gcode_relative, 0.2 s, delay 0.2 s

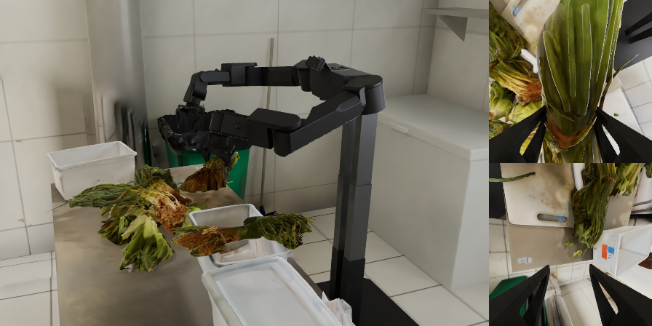R 503 -397 218, 39 22 -89, 90 12 43, 62. L 490 20 188, 7 -21 -98, -84 51 -17, 64. Camera 987 1685 833, -32 -88 -34, -94 34 0

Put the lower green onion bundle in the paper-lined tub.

T1 G91 G1 X0.0 Y0.0 Z0.0 A0.0 B0.0 C0.0 S61.6
T2 G91 G1 X5.8 Y27.7 Z9.6 A0.7 B-0.7 C-5.2 S23.8
